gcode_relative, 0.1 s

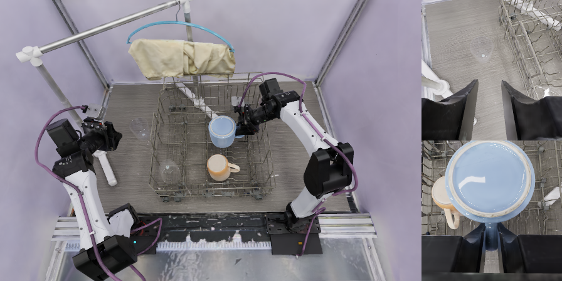R 311 -99 205, 0 82 -58, 100 -2 -3, 15. L 270 341 270, 87 -24 -44, -26 -97 1, 37. Camera -161 -8 953, 50 1 -87, -1 -100 -2

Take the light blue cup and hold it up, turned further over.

T1 G91 G1 X0.0 Y-0.3 Z-3.0 A0.0 B0.0 C0.0 S0.0
T2 G91 G1 X0.0 Y0.0 Z0.0 A0.0 B0.0 C0.0 S37.4
